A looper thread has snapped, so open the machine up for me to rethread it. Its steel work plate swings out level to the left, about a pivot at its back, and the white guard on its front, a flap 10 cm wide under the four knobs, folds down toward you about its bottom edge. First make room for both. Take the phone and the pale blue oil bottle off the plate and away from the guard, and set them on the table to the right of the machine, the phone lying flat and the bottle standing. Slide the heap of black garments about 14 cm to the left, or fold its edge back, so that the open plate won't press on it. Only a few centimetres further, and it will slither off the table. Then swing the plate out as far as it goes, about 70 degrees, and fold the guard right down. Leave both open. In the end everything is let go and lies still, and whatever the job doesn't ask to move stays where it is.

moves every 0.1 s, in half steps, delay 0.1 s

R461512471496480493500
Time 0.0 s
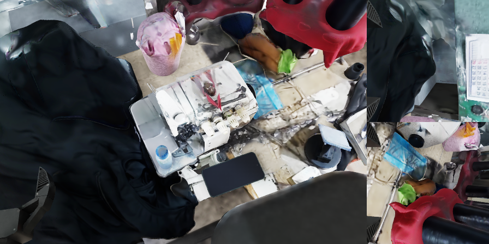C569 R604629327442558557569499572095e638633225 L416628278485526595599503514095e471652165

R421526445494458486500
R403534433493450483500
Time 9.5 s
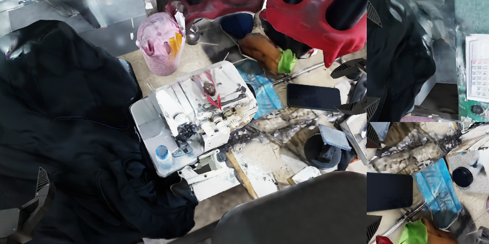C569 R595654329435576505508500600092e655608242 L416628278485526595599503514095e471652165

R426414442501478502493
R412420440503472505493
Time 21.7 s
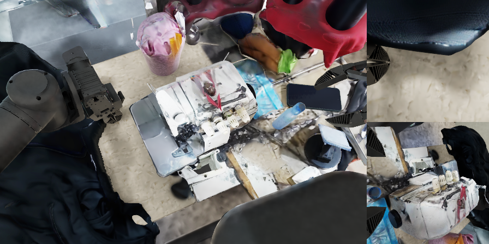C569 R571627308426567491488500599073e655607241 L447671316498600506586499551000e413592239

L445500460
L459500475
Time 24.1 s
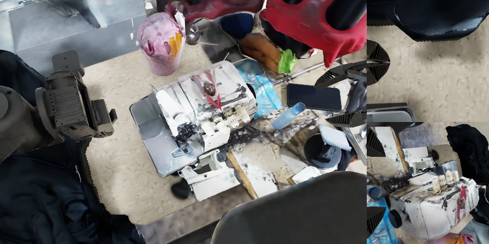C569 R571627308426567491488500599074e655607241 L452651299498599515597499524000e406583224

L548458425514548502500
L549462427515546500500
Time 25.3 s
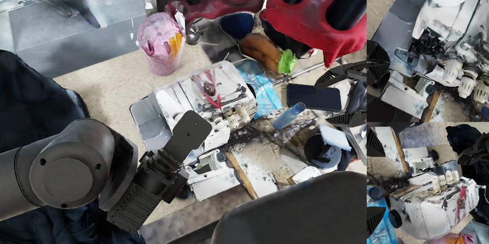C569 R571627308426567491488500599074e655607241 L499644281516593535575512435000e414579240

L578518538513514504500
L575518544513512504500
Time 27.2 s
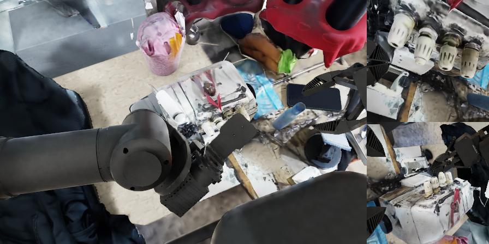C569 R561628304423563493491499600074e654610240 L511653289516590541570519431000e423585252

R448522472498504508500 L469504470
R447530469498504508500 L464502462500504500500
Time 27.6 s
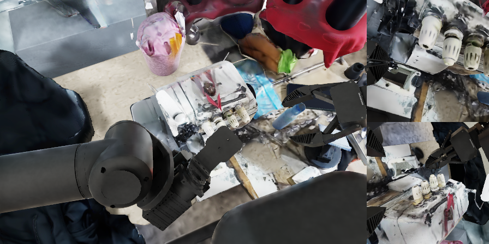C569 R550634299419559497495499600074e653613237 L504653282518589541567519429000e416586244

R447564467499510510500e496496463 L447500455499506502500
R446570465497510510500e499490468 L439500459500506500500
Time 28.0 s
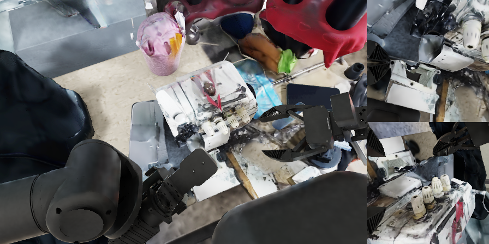C569 R541646295416554504503497600074e652613232 L494653274519590540564519426000e409586230

R452570471495516511500 L427498474502506501500e470514391
R460564486494522506500 L425498479499506502500e479512389
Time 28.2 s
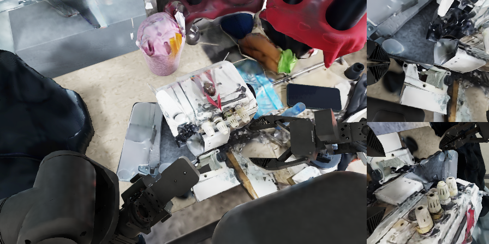C569 R535655293414550510511497599074e651614230 L485653270521590539562519424000e404587216

R468558501495528503500e491522503 L423498485501504502500
R481530501498516501500e496510507 L423498493502504501500
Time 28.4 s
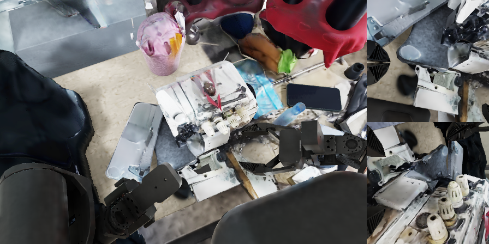C569 R533659293415550517519499598074e651615230 L480653269522590538560519422000e403588208

R494512494 L424500496502504501500
L429500499501504502500
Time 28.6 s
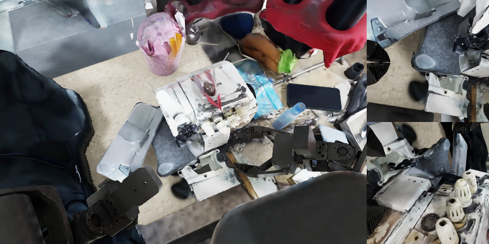C569 R531662293415550520522499597074e650616231 L470653269523589539558519421000e403586193

L435500501
L449502503500502500500
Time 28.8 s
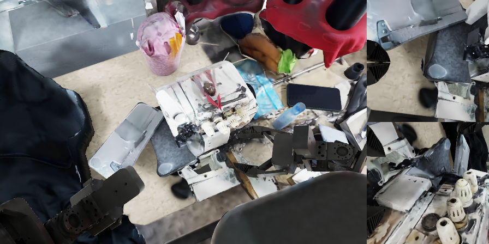C569 R531662293415550520522500597074e650616231 L464653269523589539556520420000e405585183

L459504504
L468504503
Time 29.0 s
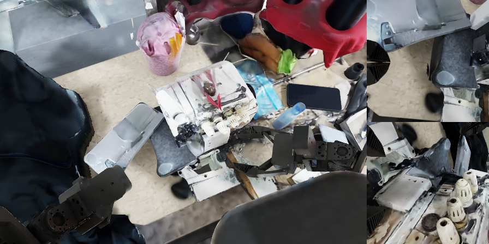C569 R531662293415550520522500597074e650616231 L461653269524589538555520419000e406585179

Re507490512 L472504504
Re507490512 L482502503
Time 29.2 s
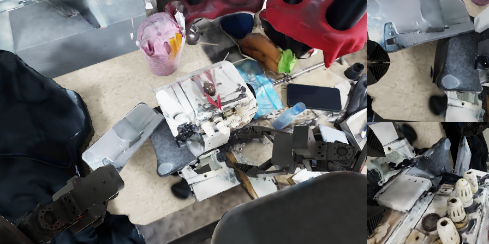C569 R531662293415549520523500597074e651616232 L458653269524589538555519419000e406584177

L486502504
L488500505
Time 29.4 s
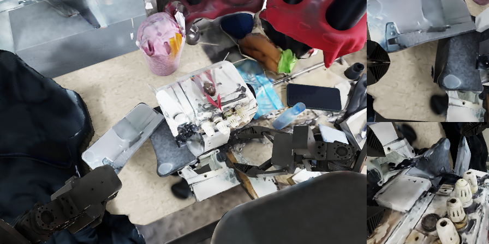C569 R531662293415549520522500597074e651615232 L458653269525589537555519419000e407584176

L488500505
L488500505
L488500505
L488500505
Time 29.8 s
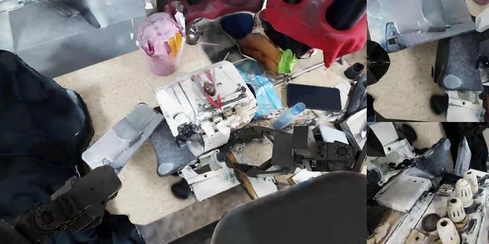C569 R531662293415550520522500597074e651615232 L458653269525589537555519419000e407584176

L490500505
L490500505
L490500505
L490500505
L490500505
L490500505
R488506511 L501484504501500502514
R475514522 L512470502501500502507
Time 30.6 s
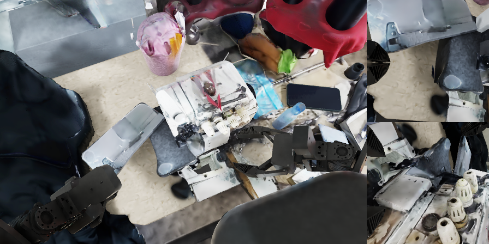C569 R531662293415549520523500597074e651616233 L458653269524590537556519419001e407584176

R479510514 L517444507502500501528
R489502503 L509426513502500501524
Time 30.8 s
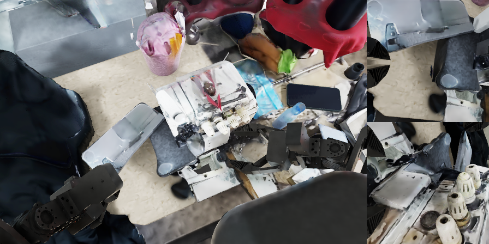C569 R528664296415549520523499597074e650618237 L460648268524590536556517419011e406584179

R493500496 L500414521505500504540
R494500494 L499414518503500503537
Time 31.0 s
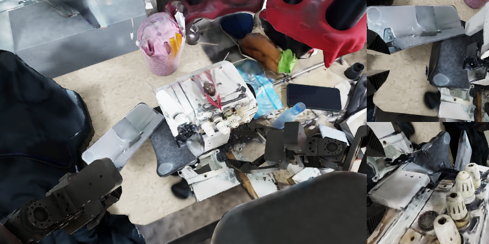C569 R528664296415549520523500597074e650619238 L460642269524590536556518419028e405583182

R494498494 L498446514504500501526
R494498492e504494514 L497478510504500501512
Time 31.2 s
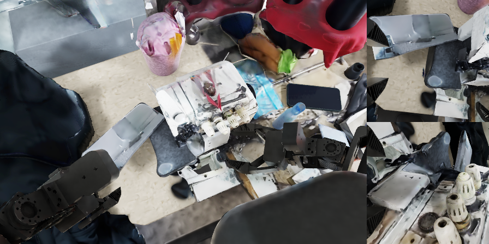C569 R527664295415550520523500597074e650619239 L460634271523590538556519419056e404581185

R494498492e506492514
R493500489
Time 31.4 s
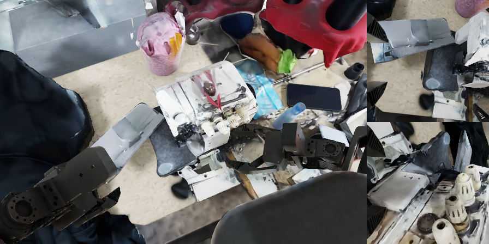C569 R527664295416550520523499597074e650619239 L460634271523590537556519419059e404581186

R493498489
R491498487
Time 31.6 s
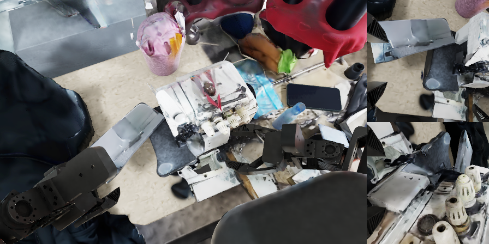C569 R527664295416550521523499597075e650618240 L460634271523590538556519419059e404581186

R493496481
R495496474
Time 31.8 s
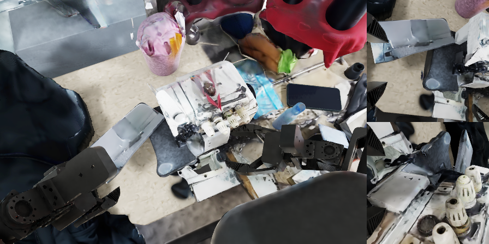C569 R526664295416550521524498597076e650618240 L460634271523590538556519419059e404581186

R499496468e509478497
R500498465e512474495
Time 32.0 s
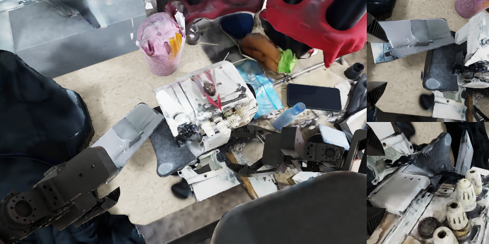C569 R527664294416550522524498597076e651617239 L460634271523590538556519419059e404581186

R504502459
R505504457
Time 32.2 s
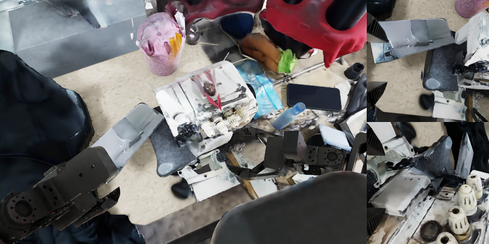C569 R528664291416550522524497597077e652614238 L460634271523590538556519419059e404581186

R519500470493498502500
R533496487495498503500
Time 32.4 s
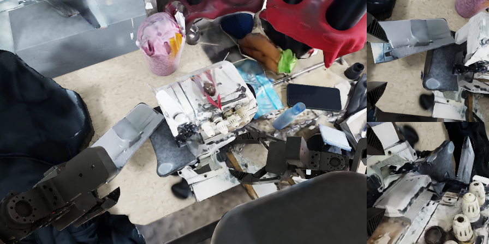C569 R529665289416550521524499597077e653612236 L460634271523590538556519419059e404581186

R525498501
R511504503
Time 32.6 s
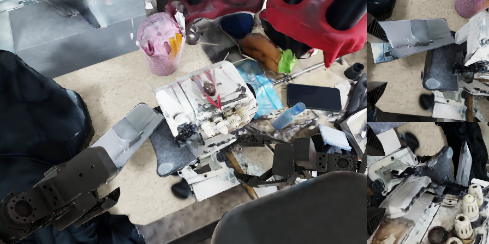C569 R532664288415549520523500597075e654609233 L460634271523590538556519419059e404581186

Re502496507
Re502496507
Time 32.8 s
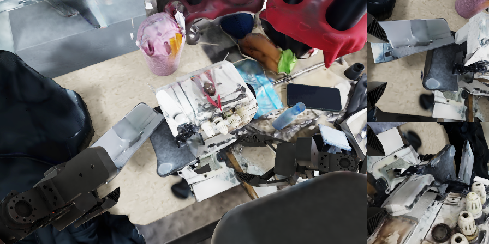C569 R533664288415549520523500597075e654608233 L460634271523590538556519419059e404581186

hold
hold
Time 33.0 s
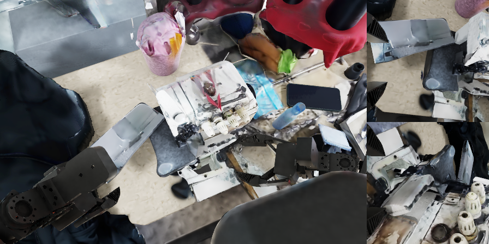C569 R533664288415549520523500597075e654608233 L460634271523590538556519419059e404581186

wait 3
R488476517
R477450535
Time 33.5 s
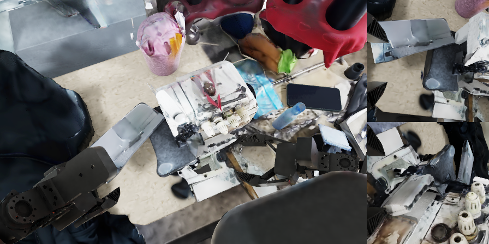C569 R532664288415550520523501597075e654608234 L460634271523590538556519419059e404581186

R465434540
R462440535
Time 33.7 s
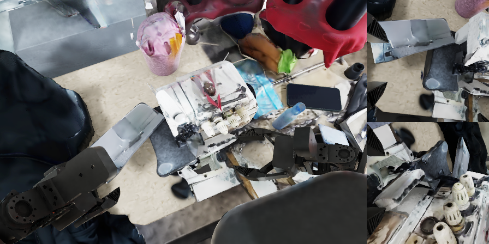C569 R530659292416550519524502597075e653611238 L460634271523590538556519419059e404581186

R457466510
R452488485504496501500e490516574
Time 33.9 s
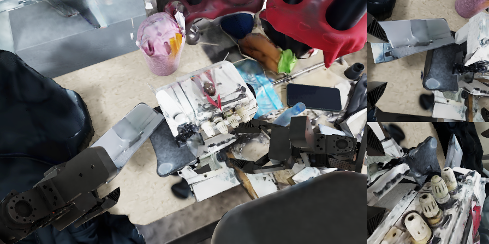C569 R525654295416550521524500597075e652615246 L460634271523590538556519419059e404581186

R480504456500488500500e509480534
R511510449500484500500
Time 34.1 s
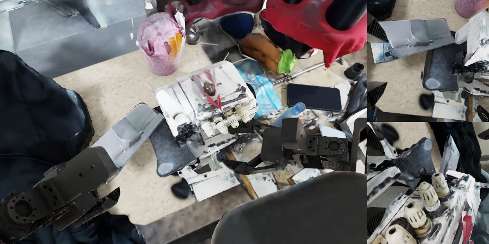C569 R522654292415549518520499598075e653614248 L460634271523590538556519419059e404581186

R526518443496482499500
R527524445496482499500
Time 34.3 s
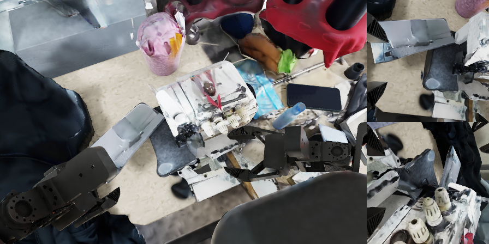C569 R524655287414549514515499599075e654611247 L460634271523590538556519419059e404581186

R526532456498484499500
R526538462499484498500e511464497
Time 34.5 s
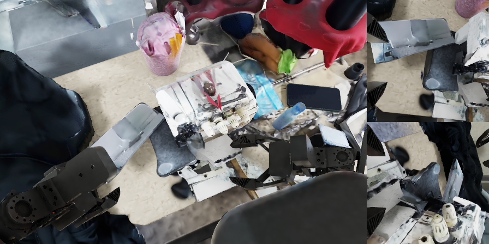C569 R526657282413549508508499600075e655607244 L460634271523590538556519419059e404581186

R521534473499488498500e507474511
R513528483499490498500
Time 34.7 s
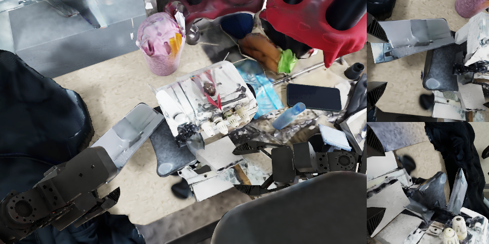C569 R528660279413549503503499600075e656604244 L460634271523590538556519419059e404581186

R507516492
R504508495
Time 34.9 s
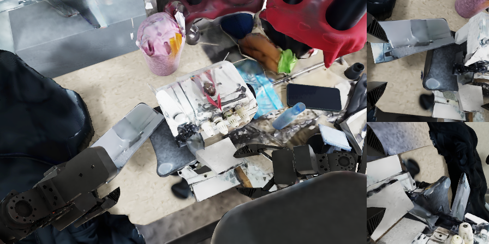C569 R529661278413549501500499600075e657602245 L460634271523590538556519419059e404581186

R503508497
R503508497
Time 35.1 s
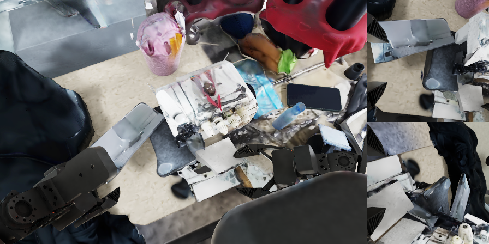C569 R529661277413549500500499600075e657602245 L460634271523590538556519419059e404581186

R503508497
R503508497
R503508497
R505508497
R505508497
R503508497
R503508497
R503508497
R505508497
R506488506
R509468513
R509456524501490502500
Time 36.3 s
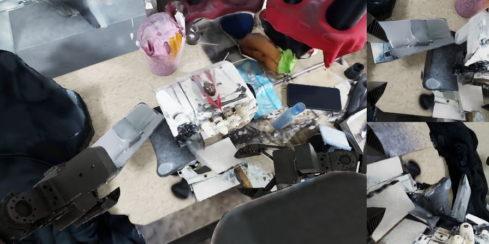C569 R531660278414551499500501600075e657602244 L460634271523590538556519419059e404581186

R508450528503482505500
R515456540505478504505
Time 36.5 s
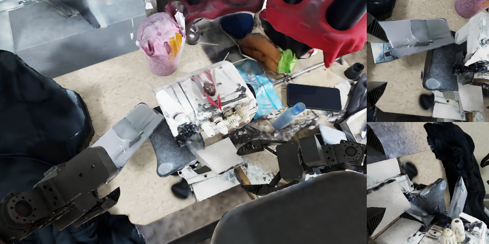C569 R531656279413549494494502600075e657601244 L460634271523590538556519419059e404581186

R517456541505474504505
R510472530506486502500
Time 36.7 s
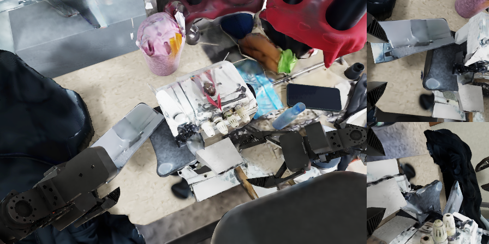C569 R534652283414548484483502598078e657601247 L460634271523590538556519419059e404581186

R501488517506498502500
R497494503
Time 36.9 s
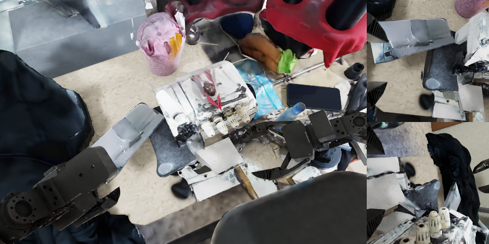C569 R534651285414549484482501598079e657601249 L460634271523590538556519419059e404581186

R498494501
R496494501
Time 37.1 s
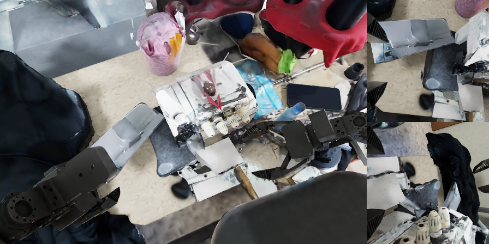C569 R534651285414549484482500598079e657601248 L460634271523590538556519419059e404581186

R496494501
R498494499
R498496499
Re500494506
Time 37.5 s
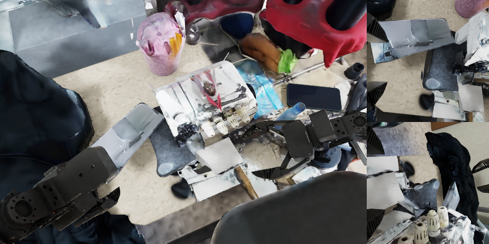C569 R534650285414548484482500598079e657601248 L460634271523590538556519419059e404581186

hold
hold
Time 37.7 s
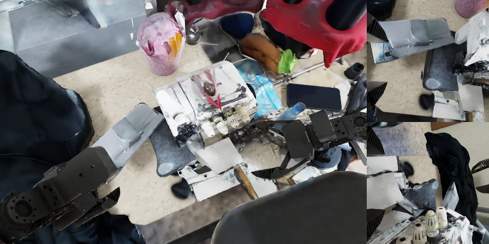C569 R534650285414548484481500598079e657601249 L460634271523590538556519419059e404581186

hold
hold
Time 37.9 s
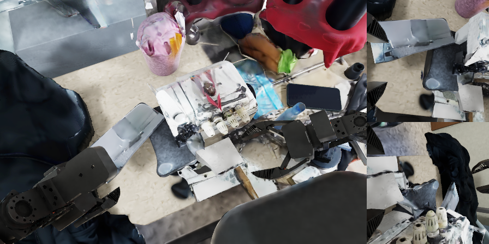C569 R534650285414548484481500598079e657601249 L460634271523590538556519419059e404581186

hold
hold
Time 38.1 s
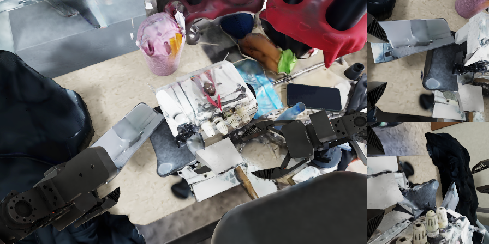C569 R534650285414548484482500598079e657601249 L460634271523590538556519419059e404581186

hold
hold
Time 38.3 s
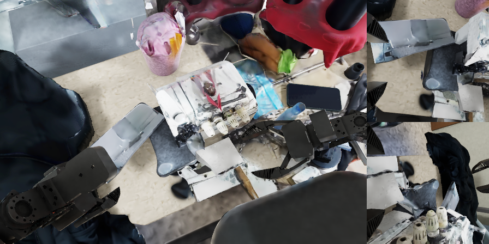C569 R534650285414548484482500598079e657601249 L460634271523590538556519419059e404581186

hold
hold
